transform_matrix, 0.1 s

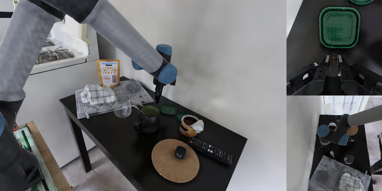R 660 -34 49, -1 0 -100, -85 -53 1, 15. Camera 109 -445 515, 61 58 -54, 71 -70 5
matrix: 0.534 -0.845 -0.006 0.660 -0.845 -0.534 -0.001 -0.034 -0.002 0.006 -1.000 0.049; gripper: 0.015

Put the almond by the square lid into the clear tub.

matrix: 0.466 -0.885 0.004 0.664 -0.885 -0.466 0.000 0.006 0.002 -0.004 -1.000 0.095; gripper: 0.000
